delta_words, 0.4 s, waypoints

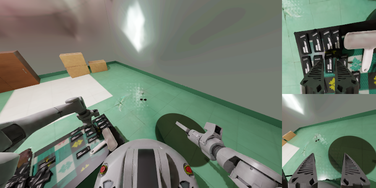R 307 510 302, 2 62 78, 86 39 -33, 119. L -437 694 400, -2 100 2, 59 3 -81, 47. Base. Camera 733, 0 59 81, 100 0 0

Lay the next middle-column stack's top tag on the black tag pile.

R right 0 L left 2 down 5 away 1 ccw 1 tipleft 1 open 1 B499500500
